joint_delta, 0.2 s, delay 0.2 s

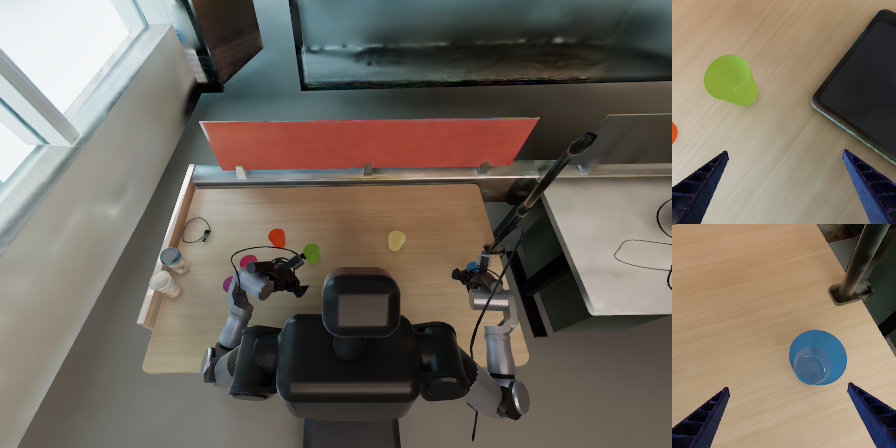R joints 14 -43 -26 -118 -42 61 -76, 362 -504 153, 70 -18 -69, -26 -97 -1, 103. L joints -6 35 4 -132 53 86 116, 354 178 164, 44 -45 -78, -79 -60 -10, 103. Camera -138 10 1294, 55 2 -84, -1 -100 -3

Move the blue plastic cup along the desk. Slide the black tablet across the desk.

R512507486520511500509500 L474519429492510540539500
